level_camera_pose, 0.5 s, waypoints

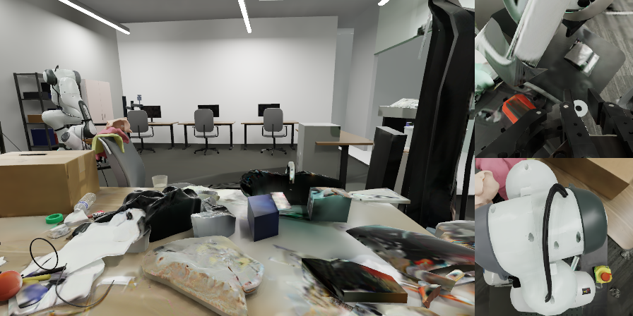R -1079 443 1875, 18 67 72, 98 -9 -16, 17. Camera 540, 0 22 98, 100 0 0
R230611719518567572598491484017

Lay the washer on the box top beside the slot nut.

R220579683526567570595493471000
